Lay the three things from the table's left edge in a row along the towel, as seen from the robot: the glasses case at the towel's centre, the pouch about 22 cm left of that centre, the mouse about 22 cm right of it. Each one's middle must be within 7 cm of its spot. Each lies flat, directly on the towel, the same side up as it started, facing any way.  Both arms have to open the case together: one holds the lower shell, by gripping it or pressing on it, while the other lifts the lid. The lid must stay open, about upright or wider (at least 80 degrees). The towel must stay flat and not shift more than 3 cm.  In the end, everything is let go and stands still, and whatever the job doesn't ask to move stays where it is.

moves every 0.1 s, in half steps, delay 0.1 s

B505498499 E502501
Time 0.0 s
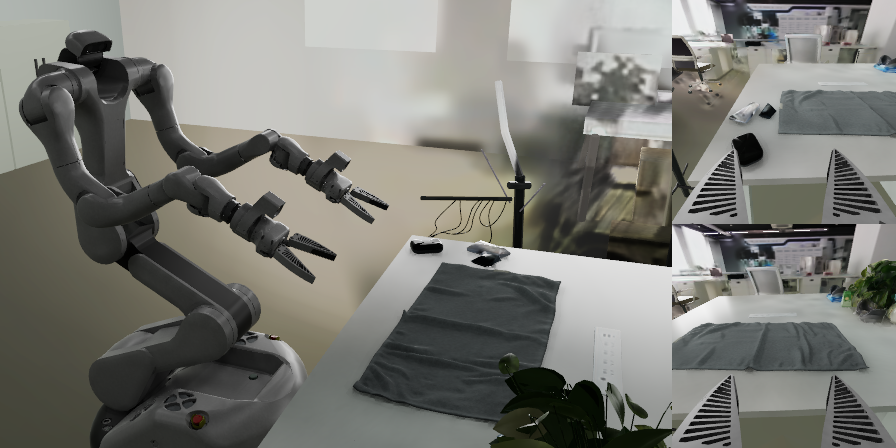C521 R494670627585543468464503407119e351650694 L533673733582545466462499407119e392649801 E500530

B510497500
B514495500
B518493500
B520492500
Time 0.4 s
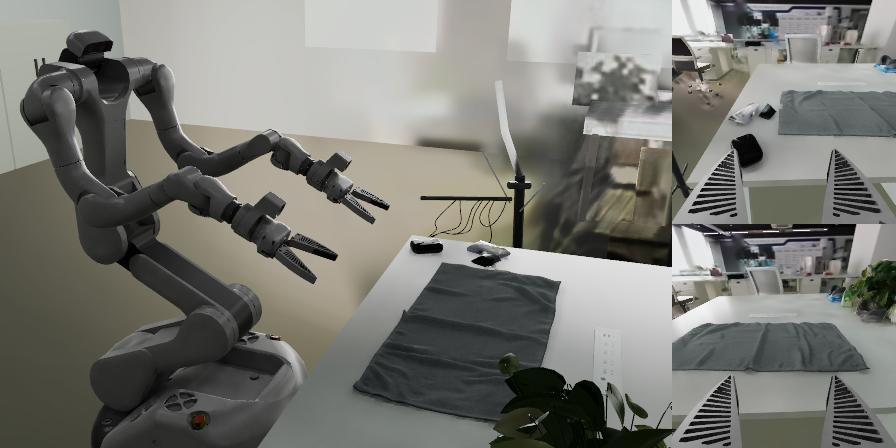C521 R495670626585543468464503407119e352650693 L534673732582545466462499407119e393649801 E500530

B521491500
B521491500
B521490500
B521490500
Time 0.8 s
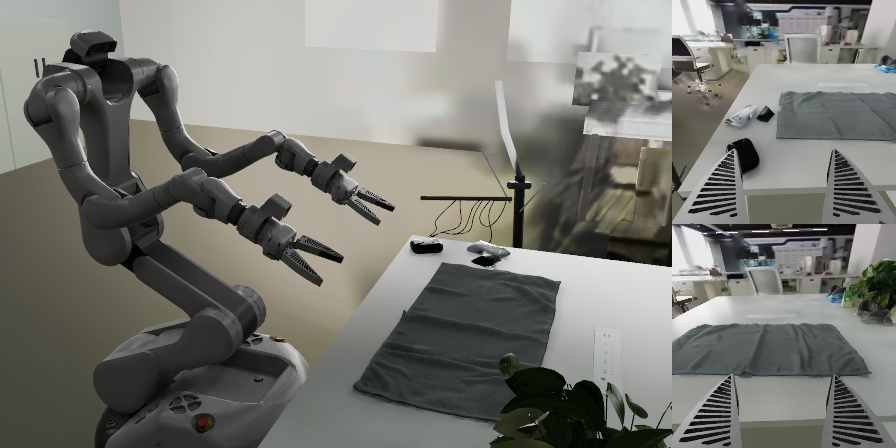C521 R499670623585543468464503407119e356650690 L538673729582545466462499407119e397649798 E500530

B521490500
B522490500
B522491500
B522491500
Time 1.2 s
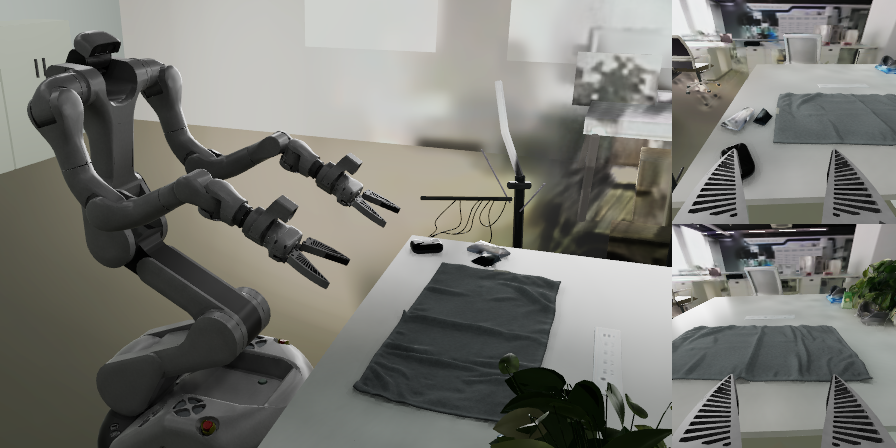C521 R502670620585543468464503407119e360650687 L542673726582545466462499407119e401649794 E500530

B522491500
B521490500
B521490500
B521490500
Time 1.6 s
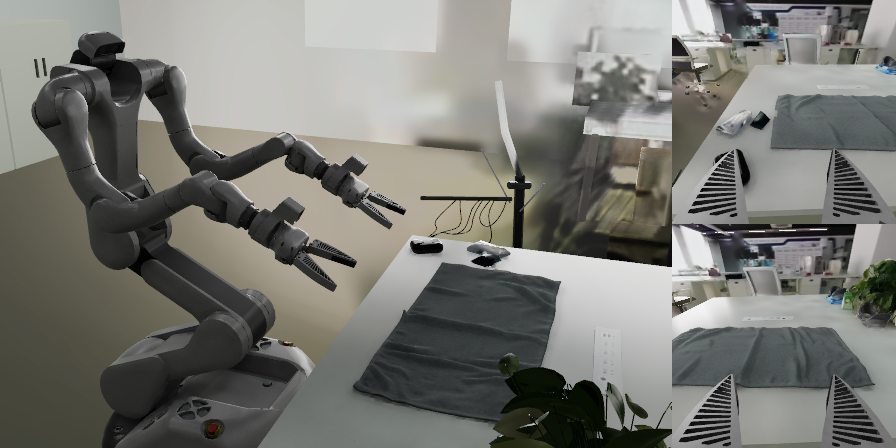C521 R506670616585543468464503407119e364650683 L546673722582545466462499407119e405649791 E500530

B521491500
B521491500
B522491500
B522490500
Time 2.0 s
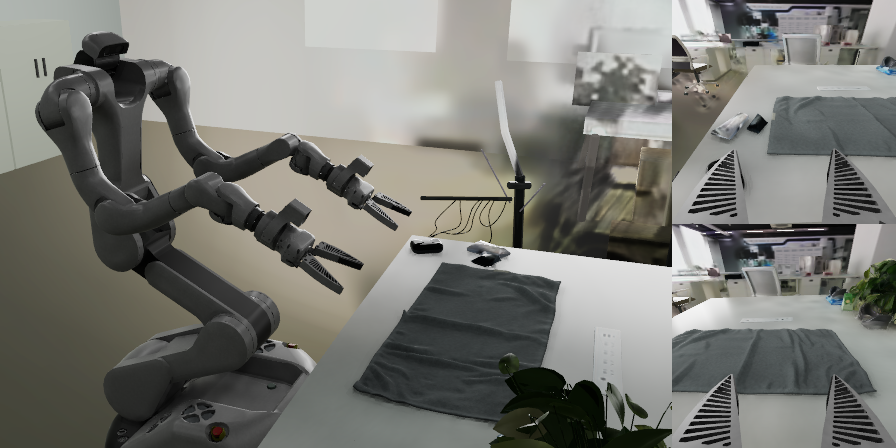C521 R510670613585543468464503407119e367650680 L549673719582545466462499407119e408649787 E500530

B522490500
B522490500
B521490500
B521491500
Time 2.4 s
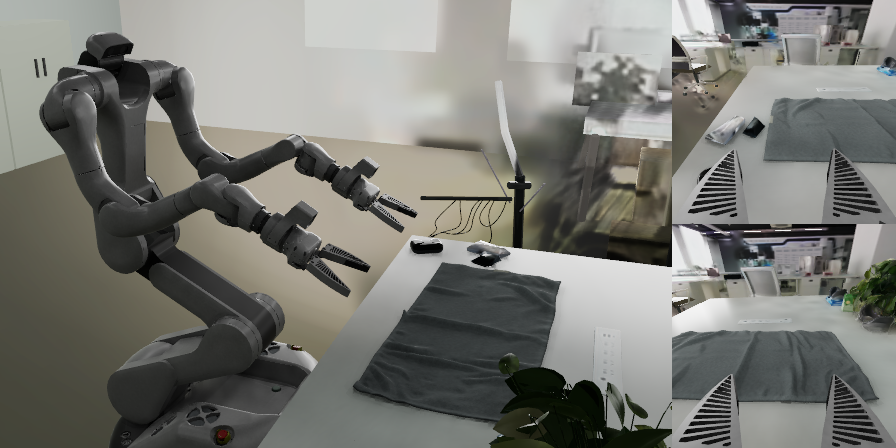C521 R514670610585543468464503407119e371650677 L553673715582545466462499407119e412649784 E500530

B521491500
B521491500
B521491500
B522490500
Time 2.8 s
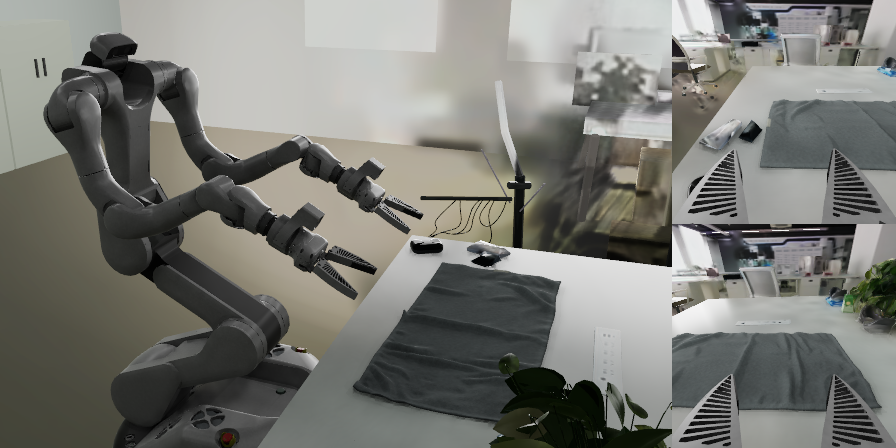C521 R518670606585543468464503407119e375650673 L557673712582545466462499407119e416649781 E500530

B522490500
B522490500
B522490500
B521491500
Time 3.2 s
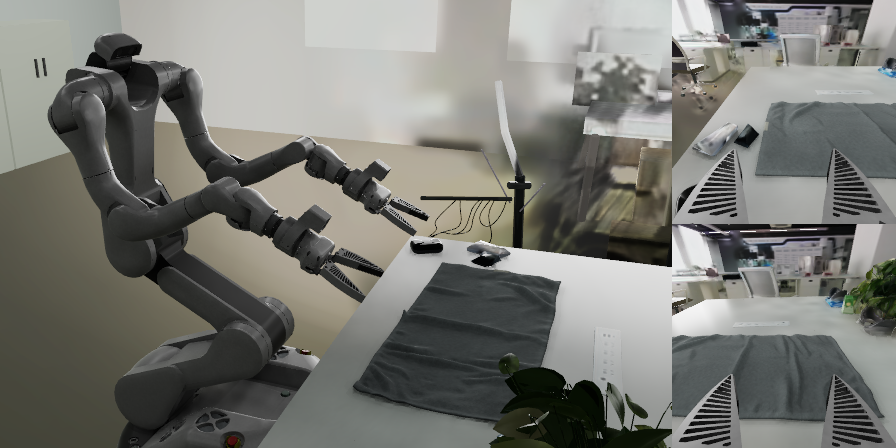C521 R522670603585543468464503407119e379650670 L561673709582545466462499407119e420649777 E500530

B521491500
B521491500
B521491500
B521490500
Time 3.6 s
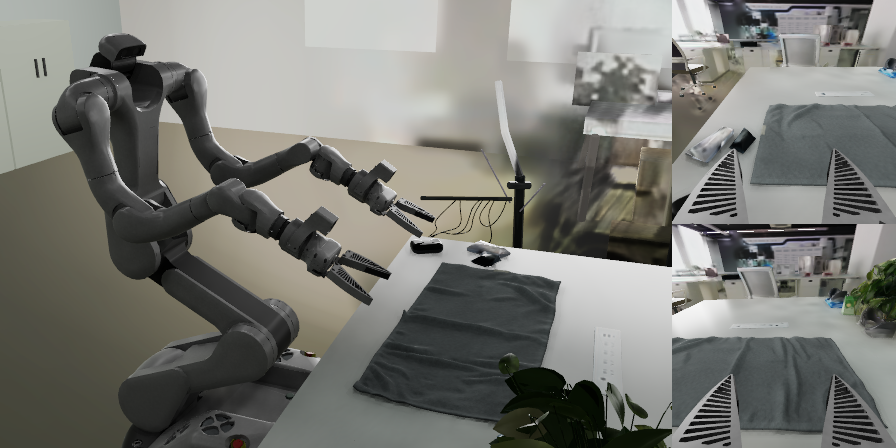C521 R525670600585543468464503407119e383650667 L565673705582545466462499407119e424649774 E500530

B522490500
B522490500
B522490500
B522491500
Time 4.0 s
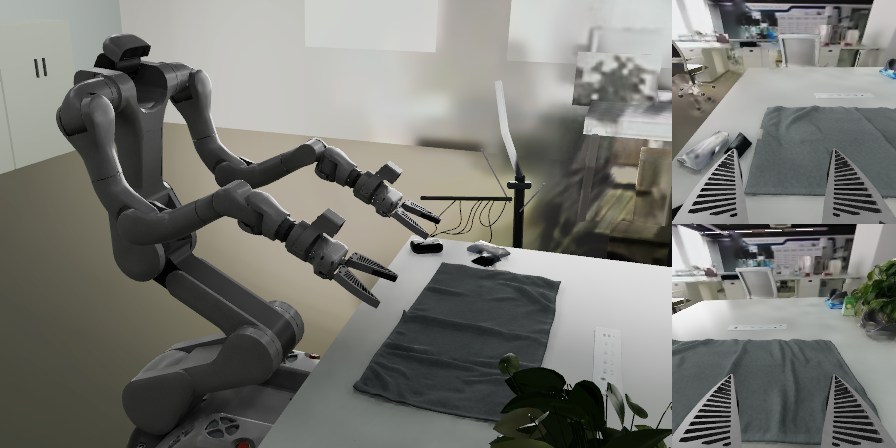C521 R529670596585543468464503407119e386650663 L568673702582545466462499407119e428649771 E500530

B521491500
B521491500
B521491500
B521490500
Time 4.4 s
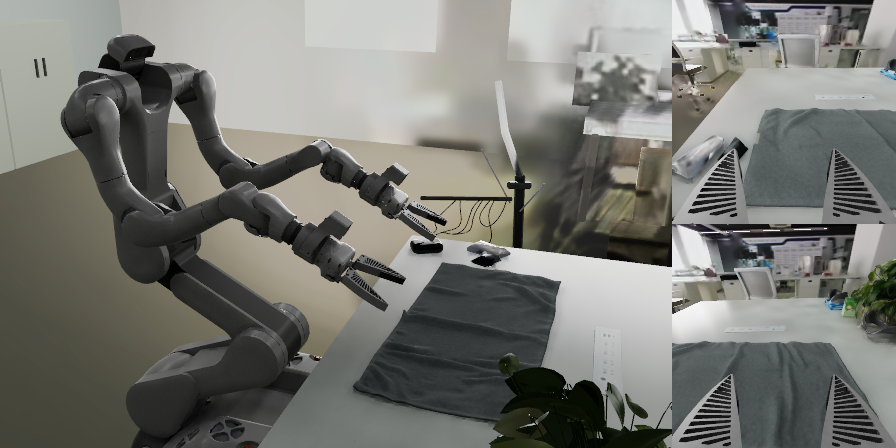C521 R533670593585543468464503407119e390650660 L572673699582545466462499407119e431649767 E500530

B521490500
B521490500
B522490500
B522491500
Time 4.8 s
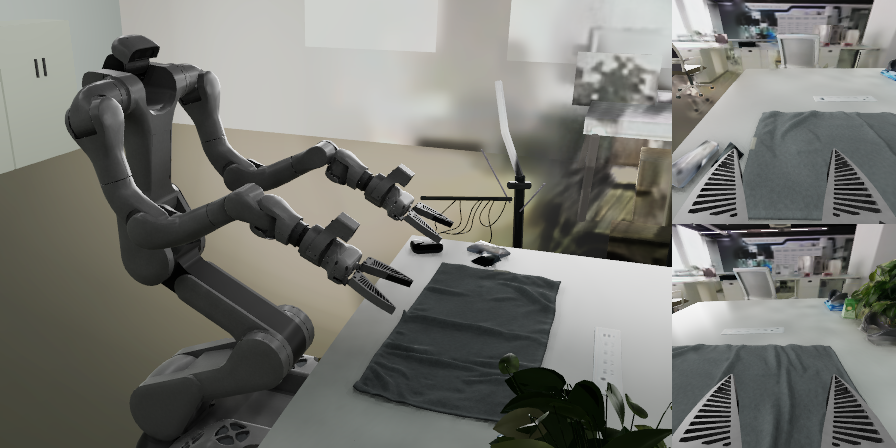C521 R537670589585543468464503407119e394650656 L576673695582545466462499407119e435649764 E500530

B522491500
B522491500
B521491500
B521490500
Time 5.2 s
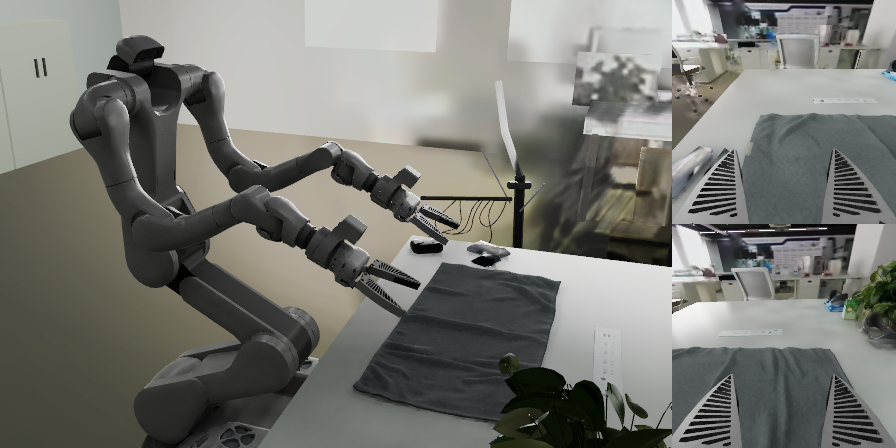C521 R541670586585543468464503407119e398650653 L580673692582545466462499407119e439649760 E500530

B521490500
B521490500
B521490500
B522491500
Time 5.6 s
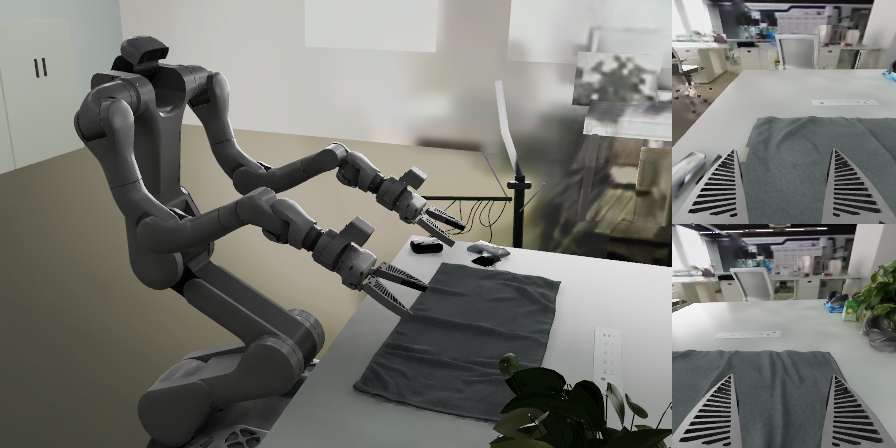C521 R544670583585543468464503407119e402650650 L584673688582545466462499407119e443649757 E500530

B522491500
B522491500
B522491500
B521490500
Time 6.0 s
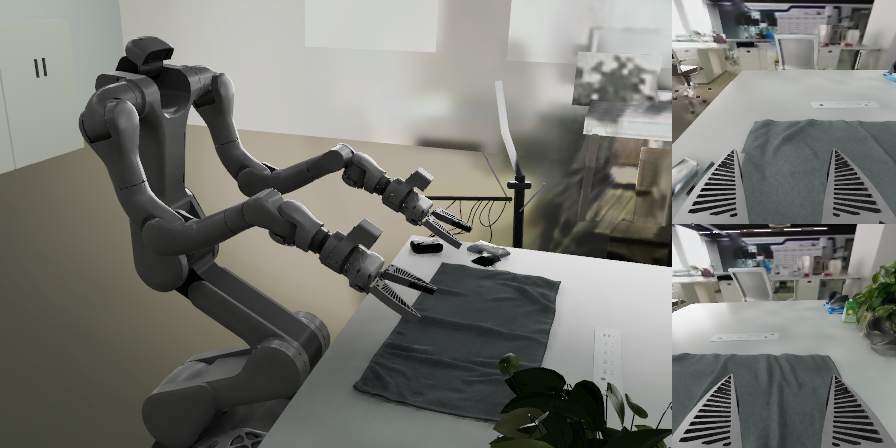C521 R548670579585543468464503407119e406650646 L588673685582545466462499407119e447649754 E500530

B521490500
B516492500
B512494500
B508496500
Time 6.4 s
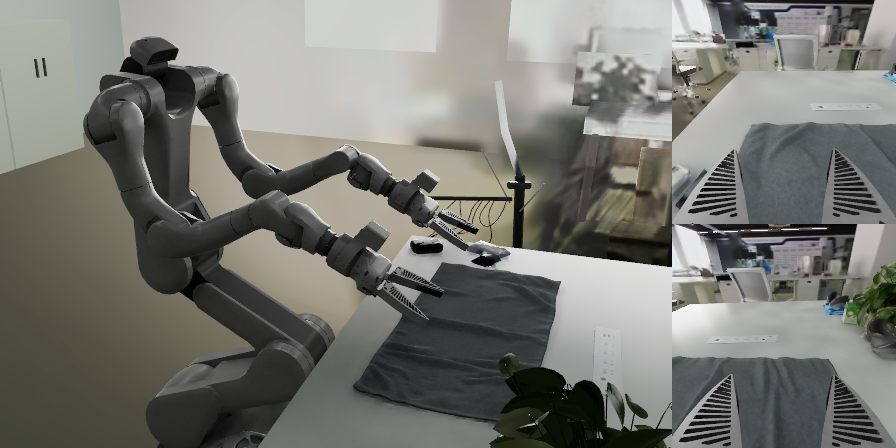C521 R552670576585543468464503407119e409650643 L591673682582545466462499407119e450649751 E500530

B505497500
hold
hold
hold
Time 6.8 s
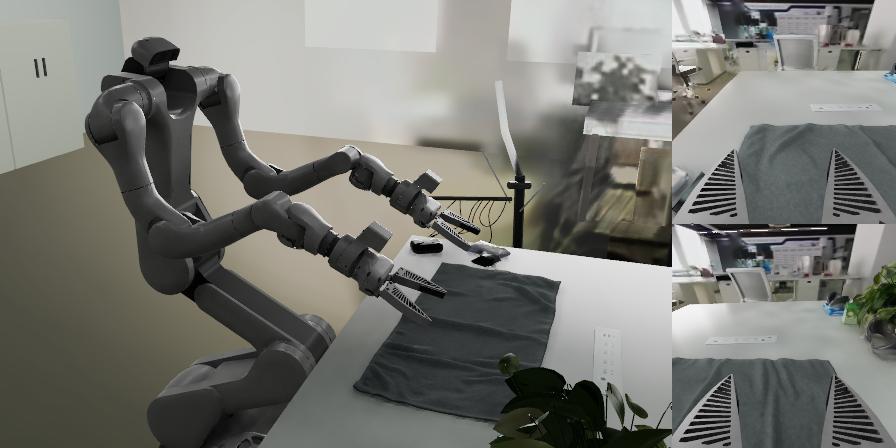C521 R553670575585543468464503407119e410650642 L592673681582545466462499407119e451649750 E500530

hold
L490500523498496507471
L482500548497494516472
L474500561497492520488
L470498563498492522500
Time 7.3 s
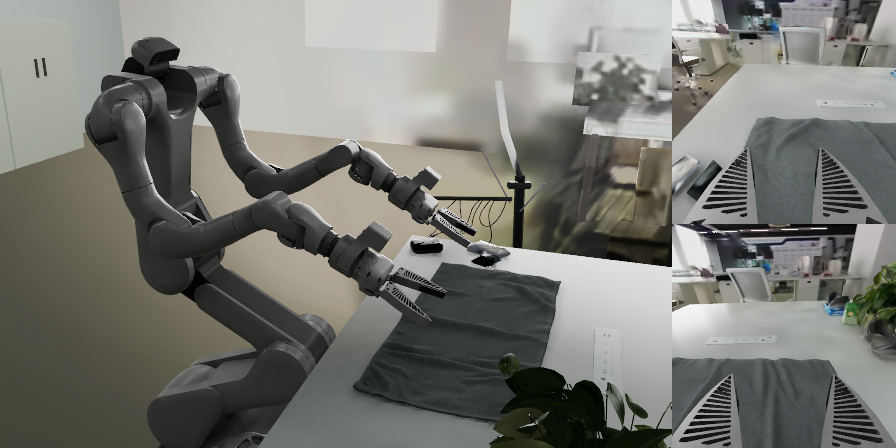C521 R553670575585543468464503407119e410650642 L590674688580551468466496406087e451649750 E500530

L473498557497492520500
L472496556497492520500
L468498563497492520500
L483496539499494513500
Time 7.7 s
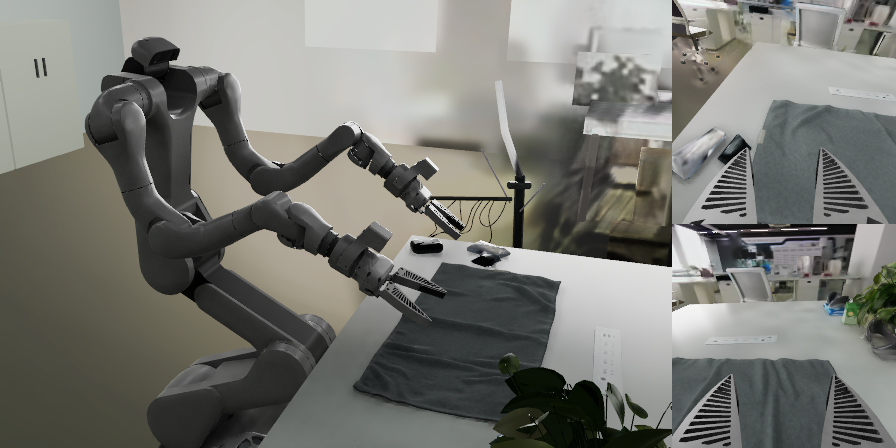C521 R553670575585543468464503407119e410650642 L585674699574561471472489405088e454647752 E500530

L482500560502492516500e540454615
L474504585502490523500e540444617
L468502602502486527500e540436611
L468500608501486530500e534438596
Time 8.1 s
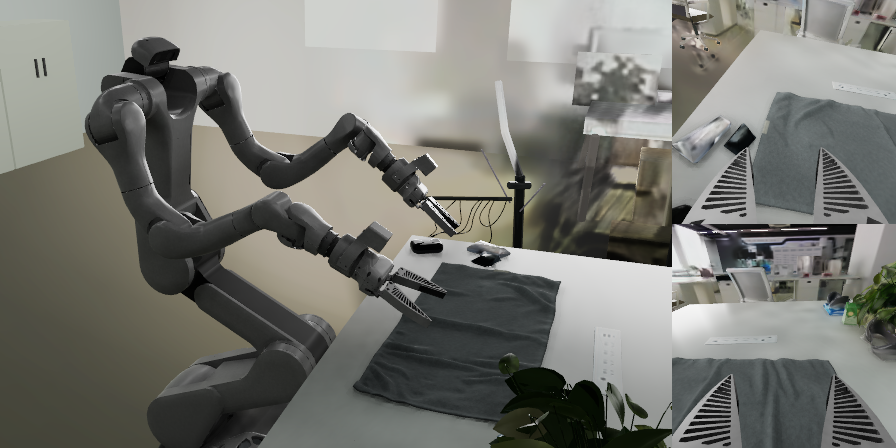C521 R553670575585543468464503407119e410650642 L581674704569566472475485404088e459642766 E500530

L466498618499484532500e525430606
L466496620499484532500e535318688
L468500625503482531500e527296678
L470506652505476535500e516302644
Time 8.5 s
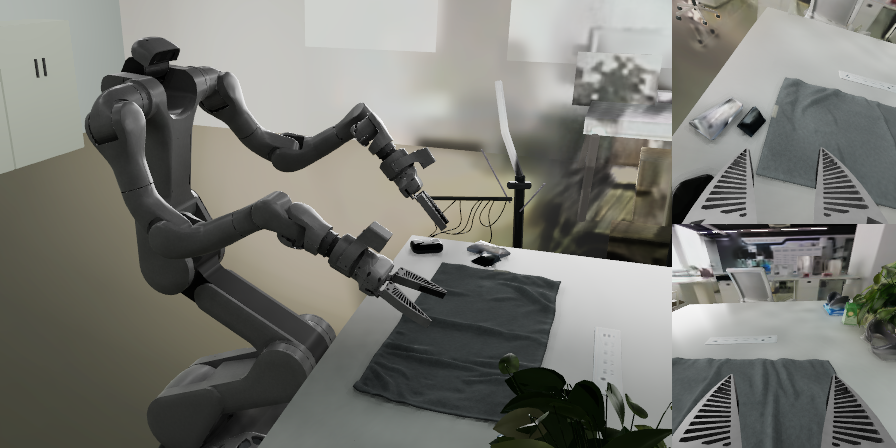C521 R553670575585543468464503407119e410650642 L575674711560575471479479404088e464628784 E500530

L475504666506472534500e502332600
L491490640505476524500e496382557
L493492601501484521500
L487504573500488522500
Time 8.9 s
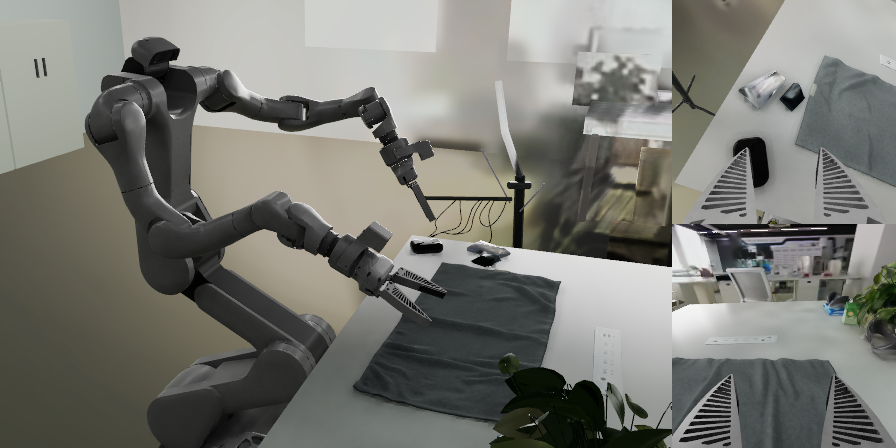C521 R553670575585543468464503407119e410650642 L569676735545587479497478403088e466601801 E500530

L490504559500490517500
L501508536499494509500
L505520518
L500528506e503482501
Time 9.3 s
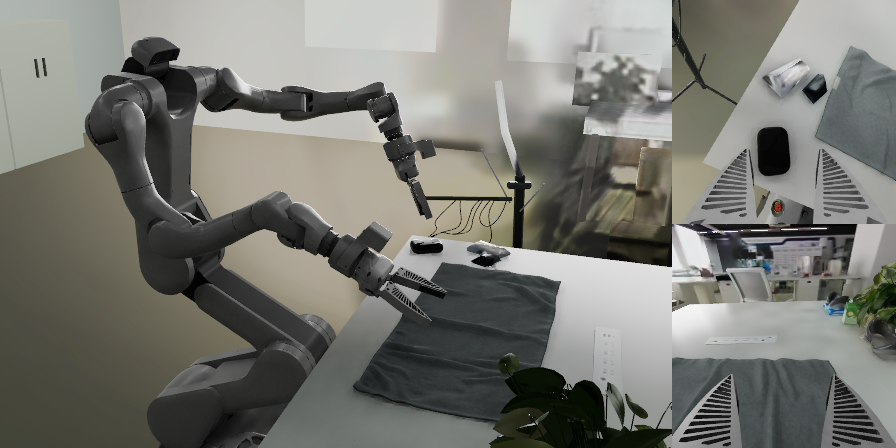C521 R553670575585543468464503407119e410650642 L568679744537591481505477403088e467593802 E500530

L497528503e501478502
L511506511
L508506505
L501514504
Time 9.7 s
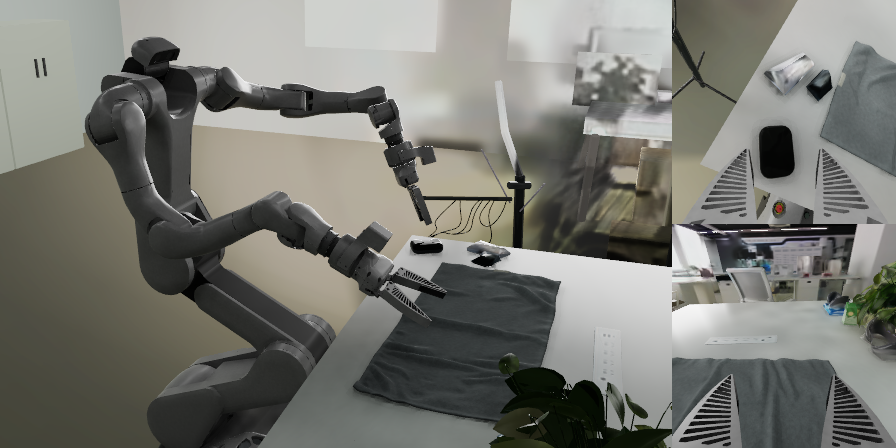C521 R553670575585543468464503407119e410650642 L568683745537591480505477403088e468592802 E500530

L500518504
L497520503
L497518503e502492499
L497512503e502490499
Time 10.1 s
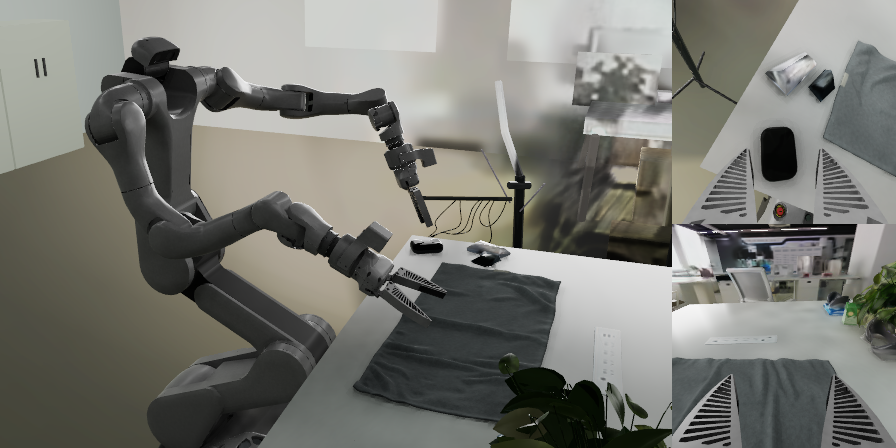C521 R553670575585543468464503407119e410650642 L568686745536591480505477403088e468592802 E500530

L505494502
L503494497
hold
hold
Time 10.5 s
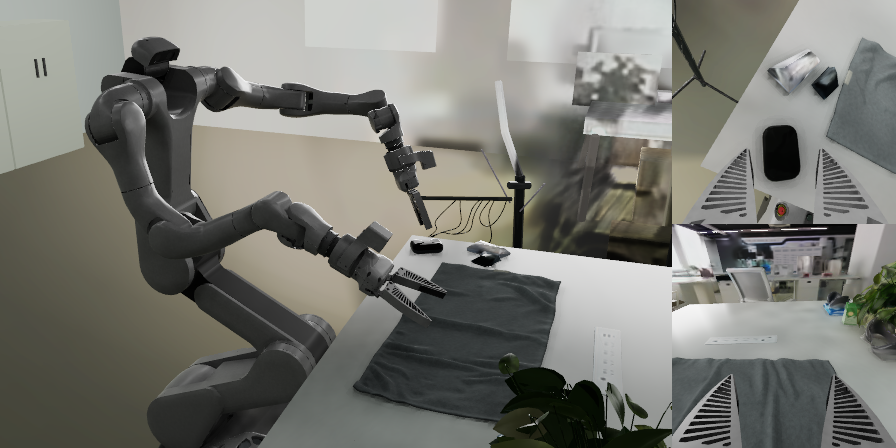C521 R553670575585543468464503407119e410650642 L568687746537591481505477403088e468591802 E500530

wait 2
L501506497
L501510497
L502514499
L503516501
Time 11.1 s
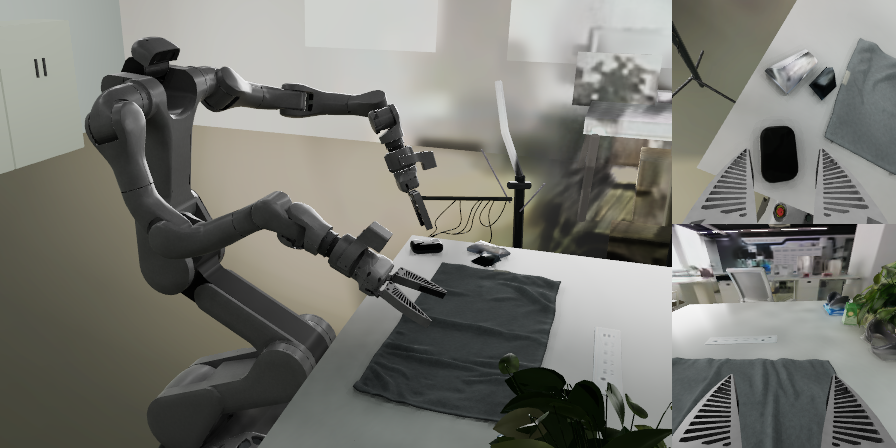C521 R553670575585543468464503407119e410650642 L568687745537591480505477403088e468591801 E500530

L503518501
L503518501
L503518501
L503518501
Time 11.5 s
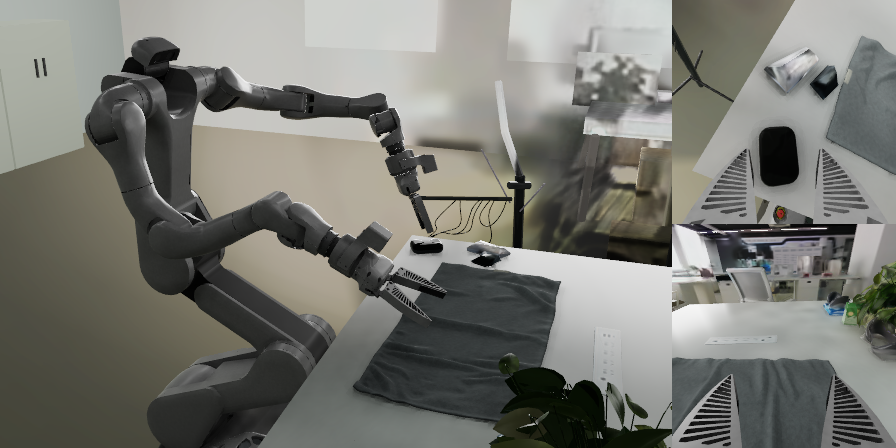C521 R553670575585543468464503407119e410650642 L569690745537591480504477403088e469592800 E500530

L503518501
L503518501
L503514503
L501514504e505494496
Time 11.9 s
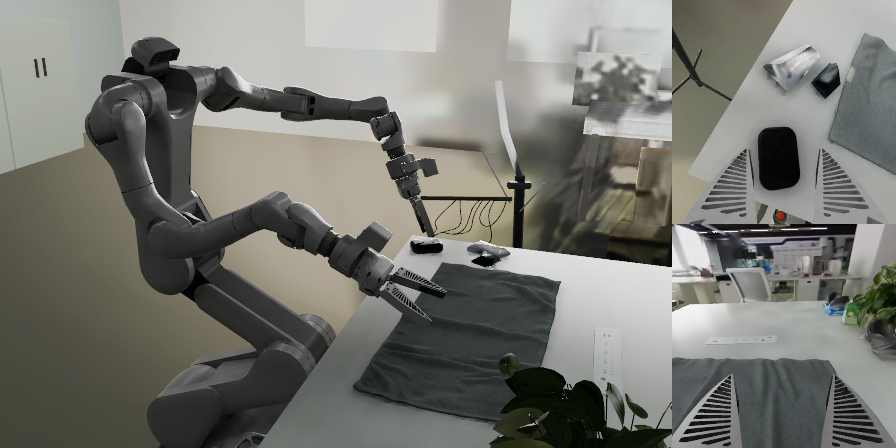C521 R553670575585543468464503407119e410650642 L570692744537591480505477403088e470594799 E500530

L501514502e505494496
L508506503
L507508502
L503516503
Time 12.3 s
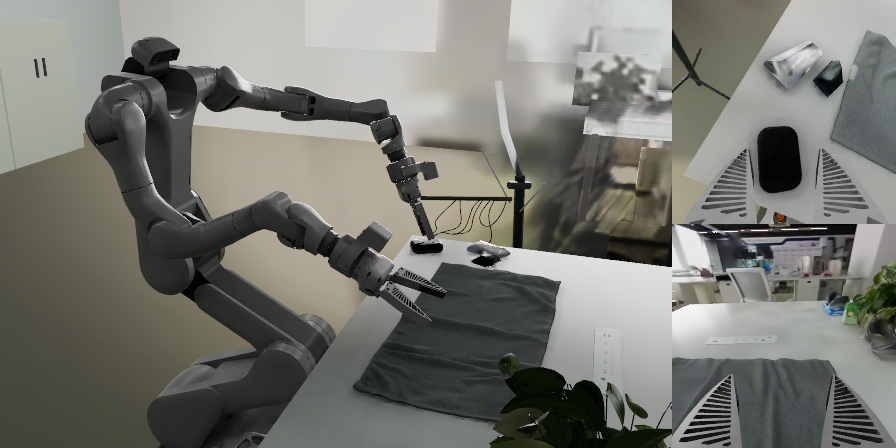C521 R553670575585543468464503407119e410650642 L570695744537591480505477403088e470593799 E500530

L503516501
L501516504
L501518504
L500520504
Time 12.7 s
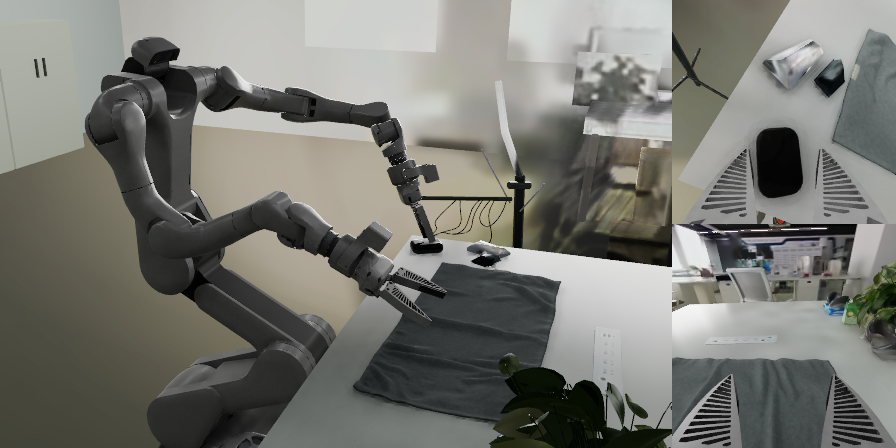C521 R553670575585543468464503407119e410650642 L571697744537591480504477403088e471594798 E500530

L499520503
L498516505
L498512505
L498510505
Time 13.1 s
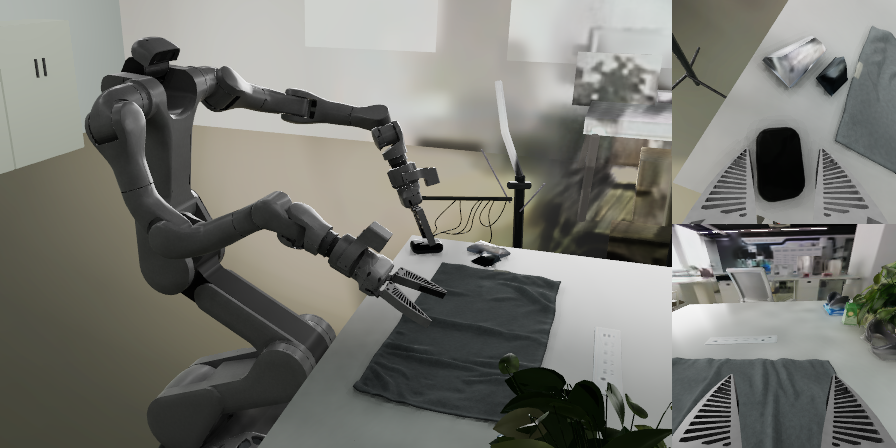C521 R553670575585543468464503407119e410650642 L571699743537591480504477403088e471595798 E500530

L498512505
L498514505
L498514505
L498514505
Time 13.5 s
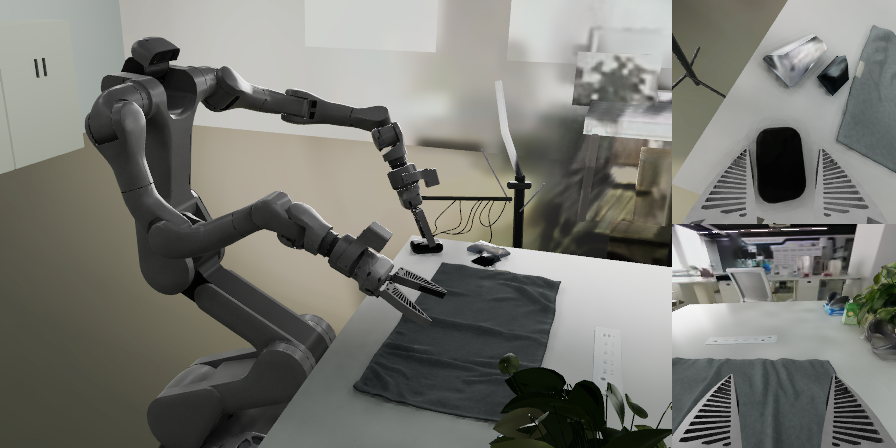C521 R553670575585543468464503407119e410650642 L571700743537591480504477403088e471595797 E500530

L498514505
L498514505
L498514505
L498512505
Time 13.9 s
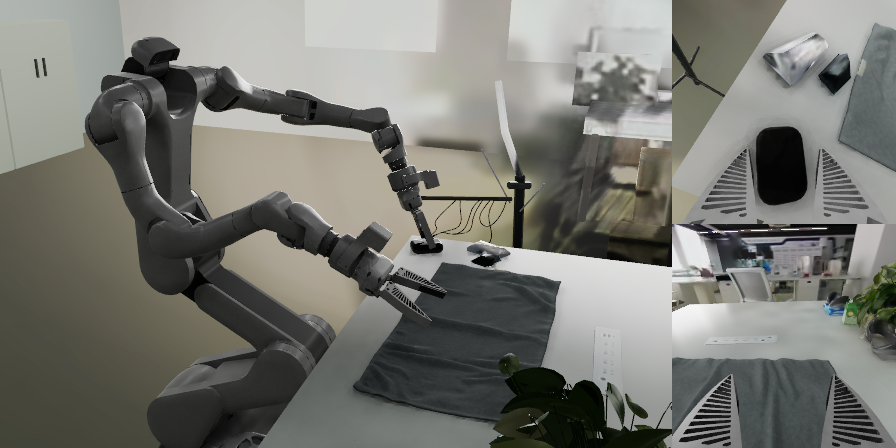C521 R553670575585543468464503407119e410650642 L571701743537591480504477403088e471596797 E500530

L498512505
L498514505
L500500500
L500500500500500500500
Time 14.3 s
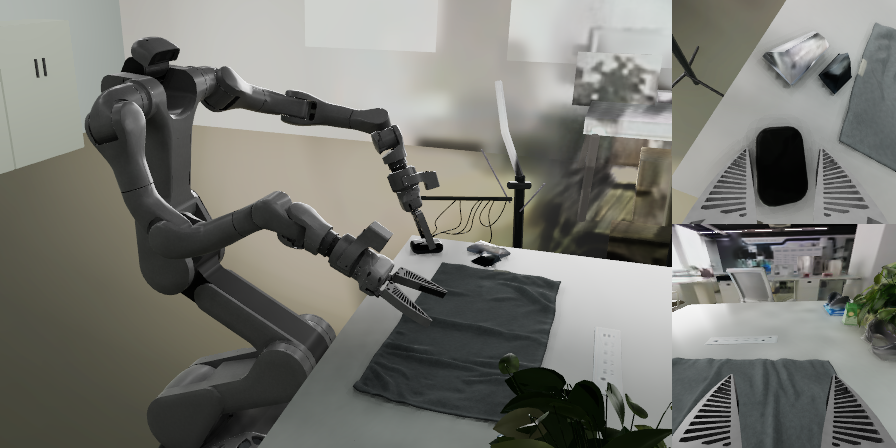C521 R553670575585543468464503407119e410650642 L571702743537591480505477403089e471596797 E500530

hold
hold
L498504505
L498504505
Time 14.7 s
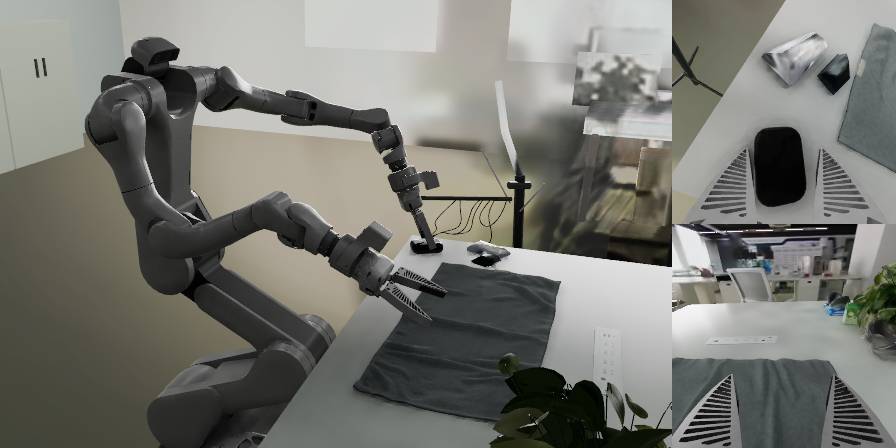C521 R553670575585543468464503407119e410650642 L571702743537591479504476403089e471596797 E500530

L499504503
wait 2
L497498508
L494494513503498503500
L495496510503498503494
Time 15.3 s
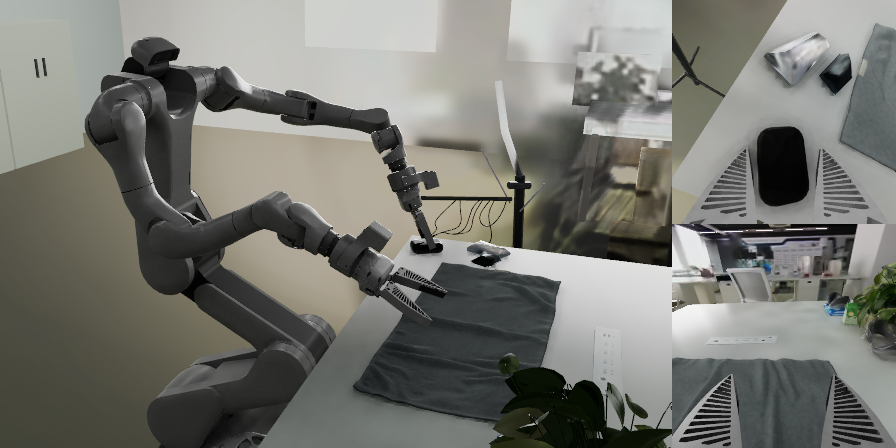C521 R553670575585543468464503407119e410650642 L571702744537591480505477403089e471596797 E500530

L500494500500500500494
L499498498498500501488
L499498498498500501488
L499498498500500500488
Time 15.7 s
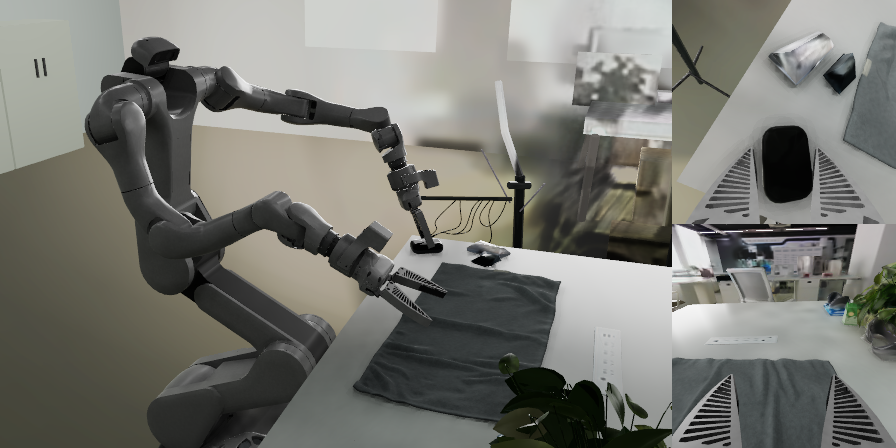C521 R553670575585543468464503407119e410650642 L570701745536591481506478403075e471596797 E500530

L499498496500500500488
L499498498500500500488
L501500502500500500488
L501500502500500500494
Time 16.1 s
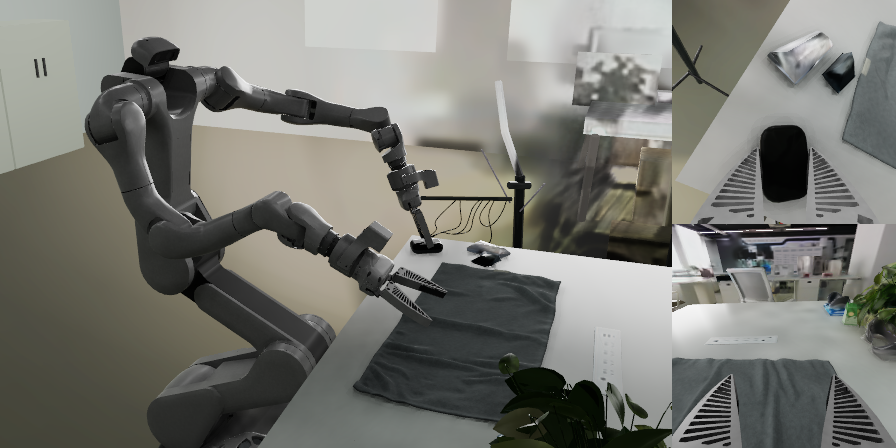C521 R553670575585543468464503407119e410650642 L570701745536591481505478403062e471596797 E500530

L500500500500500500494
L500472500500500500494
L500444500500500500504
L504426499
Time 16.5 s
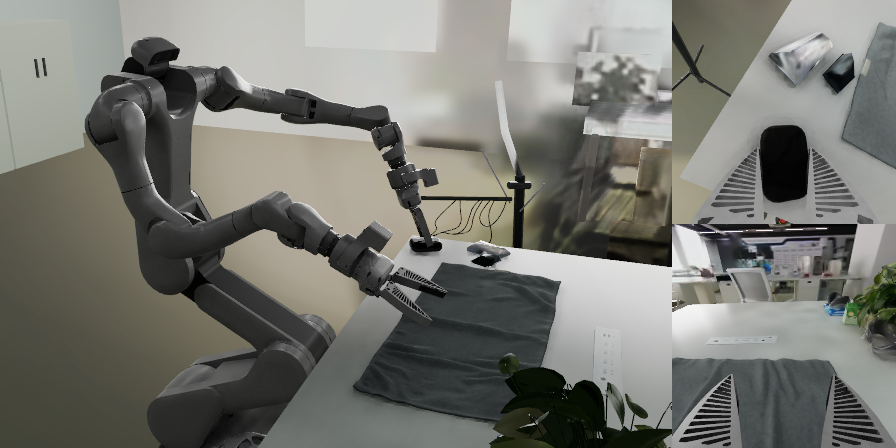C521 R553670575585543468464503407119e410650642 L570698745536591481506478403062e471595798 E500530

L504428499
L504454499
L504480499
L501496497
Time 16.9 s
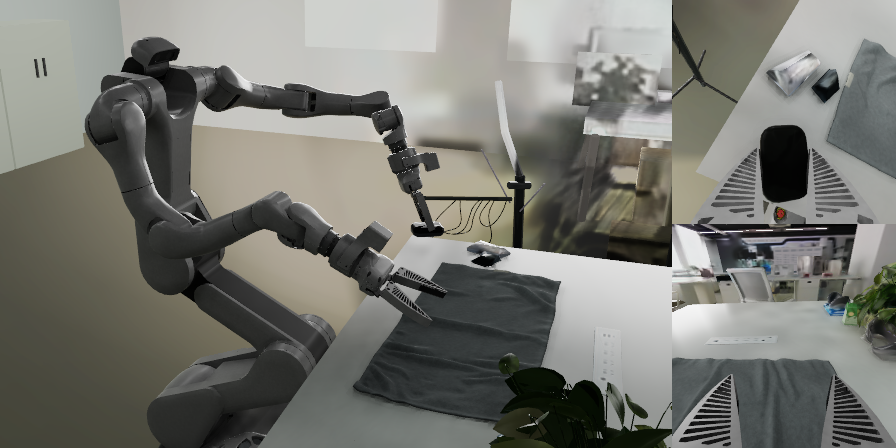C521 R553670575585543468464503407119e410650642 L570688745536591481506478403062e470591799 E500530

L499498496
L499498498
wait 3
B507496500
B511495500
B516493500
B519492500
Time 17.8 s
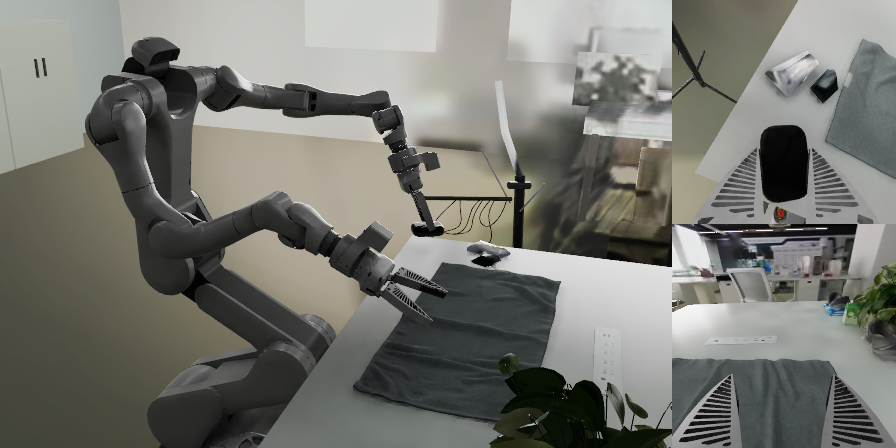C521 R553670575585543468464503407119e411650642 L571688745536591481506478403062e471591799 E500530

B520491500
B521491500
B521491500
B521491500
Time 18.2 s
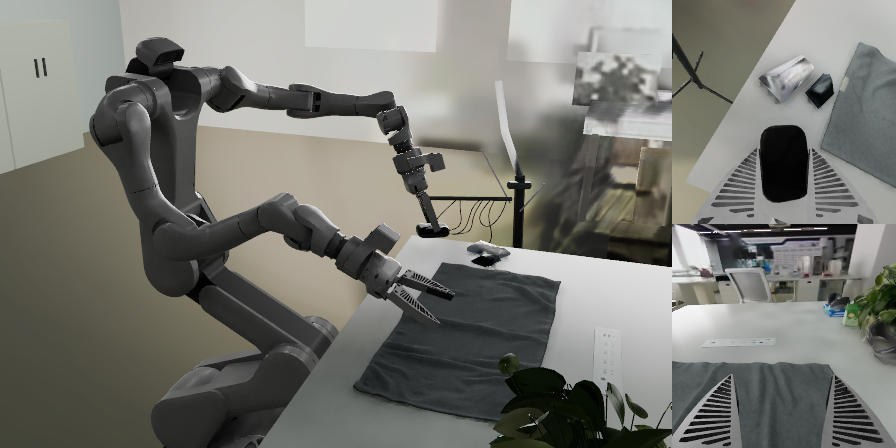C521 R557670572585543468464503407119e414650639 L574688742536591481506478403062e474591796 E500530

B521491500
B521491500
B521491500
B521491500
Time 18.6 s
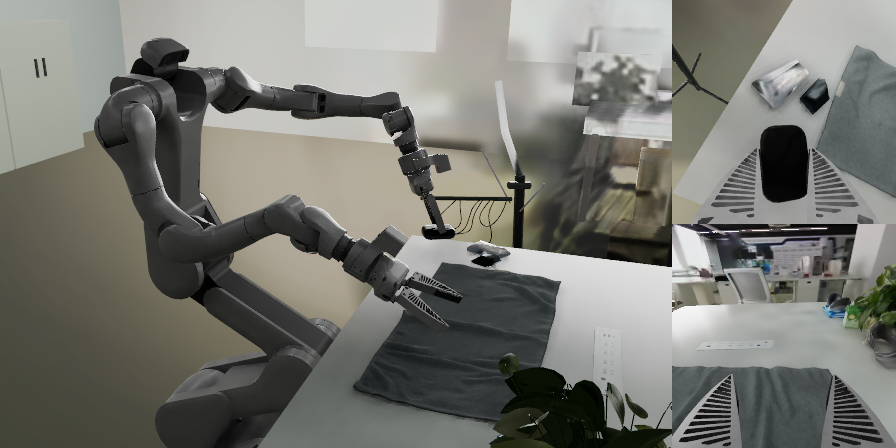C521 R561670569585543468464503407119e418650635 L578688738536591481506478403062e478591793 E500530

B521491500
B522491500
B522491500
B522491500
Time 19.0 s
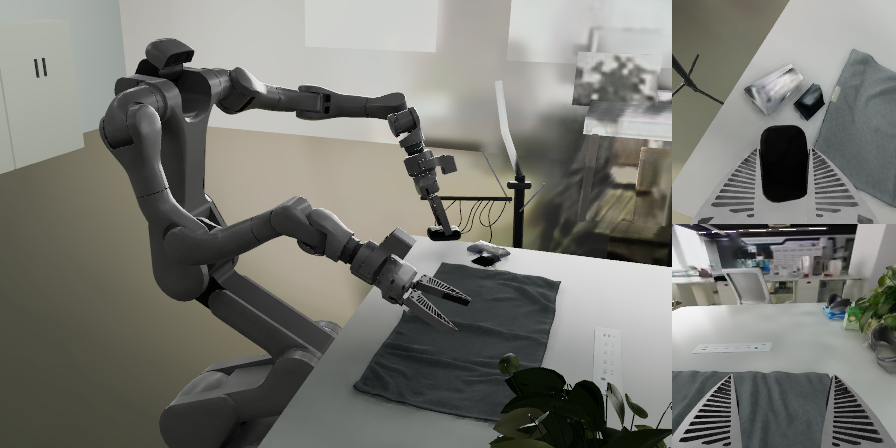C521 R564670565585543468464503407119e422650632 L582688735536591481506478403062e482591789 E500530

B521491500
B521491500
B521491500
B521491500
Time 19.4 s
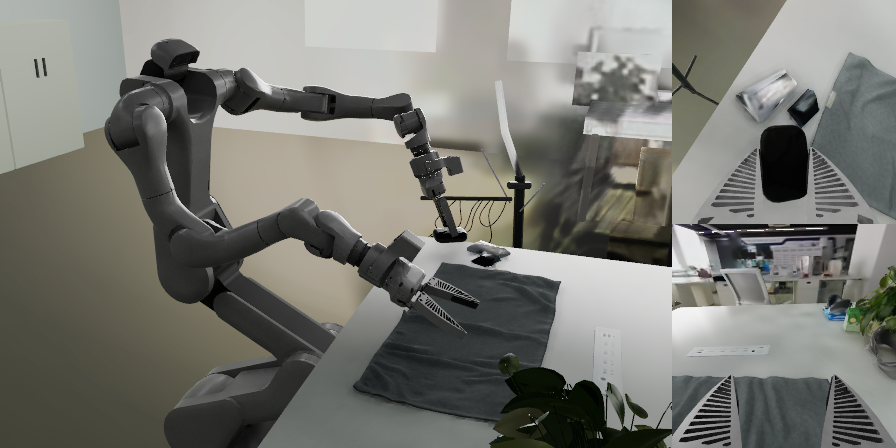C521 R568670562585543468464503407119e426650629 L586688732536591481506478403062e486591786 E500530

B521491500
B521490500
B521490500
B521491500
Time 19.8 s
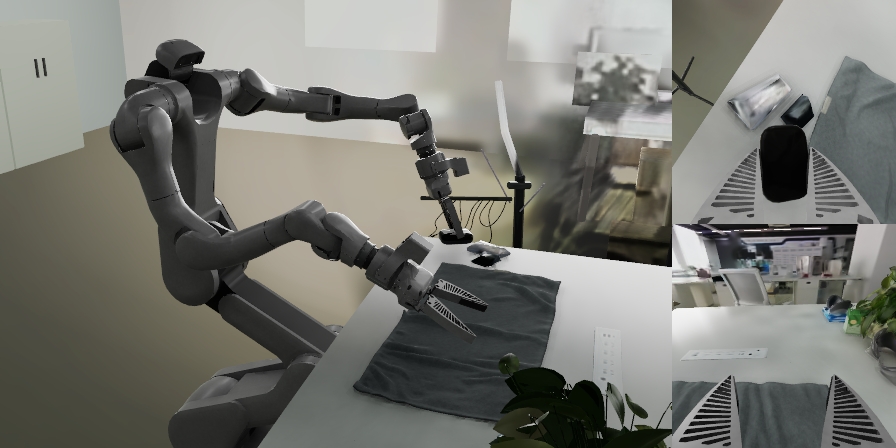C521 R572670559585543468464503407119e429650626 L590688729536591481506478403062e490591783 E500530

B521491500
B522491500
B522491500
B522491500
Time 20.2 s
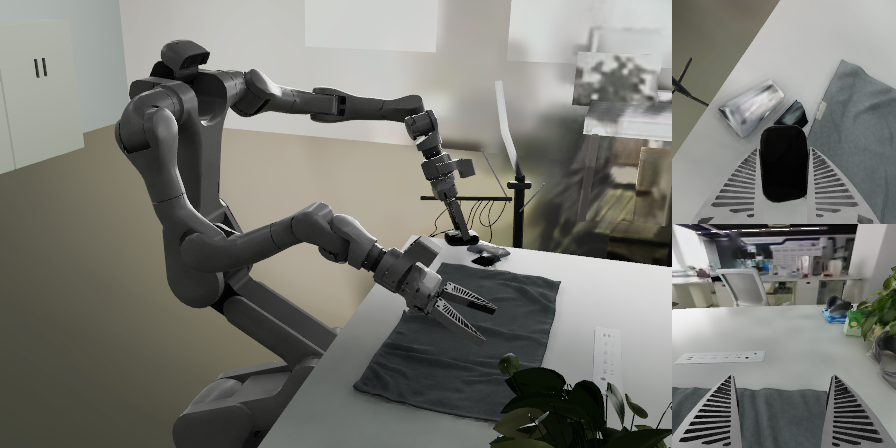C521 R576670556585543468464503407119e433650622 L593688725536591481506478403062e493591779 E500530

B521491500
B521491500
B521491500
B521491500
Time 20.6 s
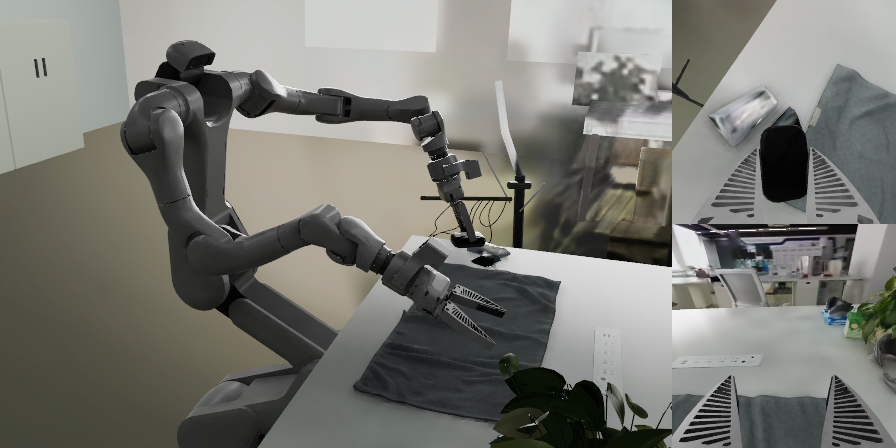C521 R580670552585543468464503407119e437650619 L597688722536591481506478403062e497591776 E500530

B521491500
B517492500
B512494500
B508496500
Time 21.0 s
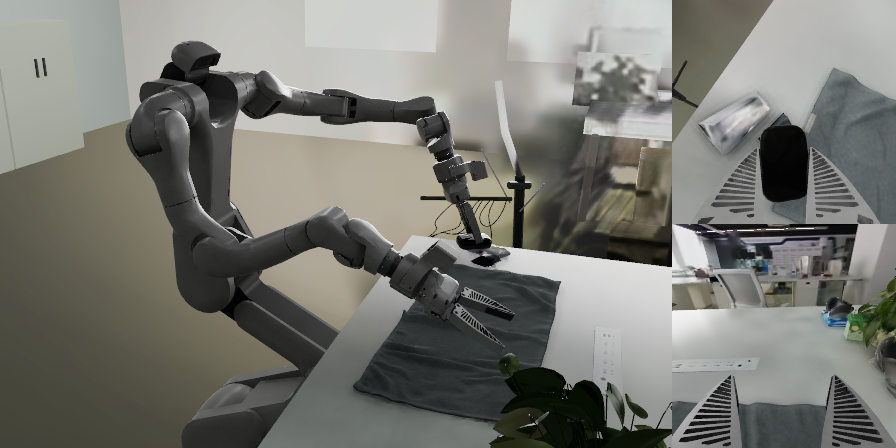C521 R583670549585543468464503407119e440650616 L601687719536591481506478403062e501591773 E500530

B505497500
hold
hold
hold
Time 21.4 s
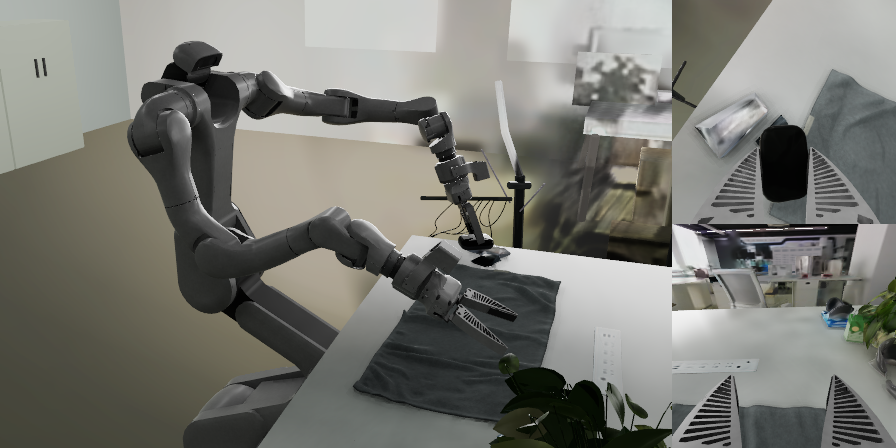C521 R584670548585543468464503407119e441650615 L602687718536591481506478403062e502591772 E500530

hold
R490502514492496501460 L495500474500504500500
R481506529484490504460 L490500450500510500500
R470514539479486506460 L485500427498512501500
R465518539477486507460 L484502425500514500500
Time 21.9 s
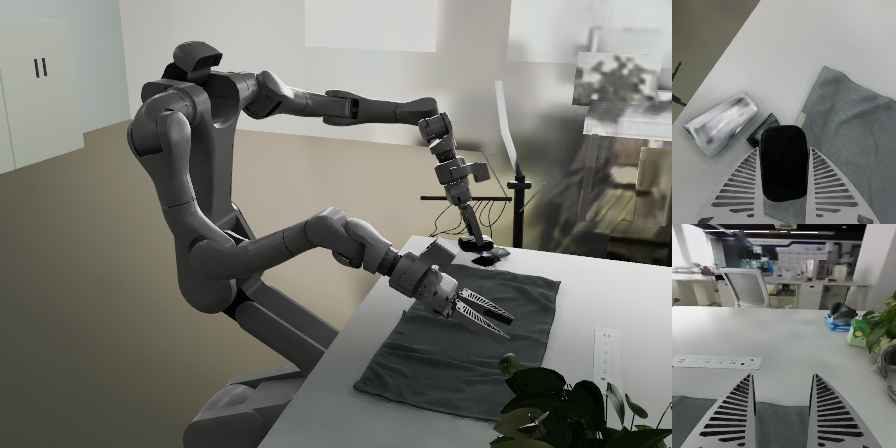C521 R583669553586541469468496405071e437652615 L601687712535591480502478403062e503592771 E500530

R467518538479488506460 L485502427500512500500
R467516538479488506460 L486502428500512500500
R466516541477486507473 L486500424500514500500e521494477
R469516537479486508493 L488500428499514498500e521488477
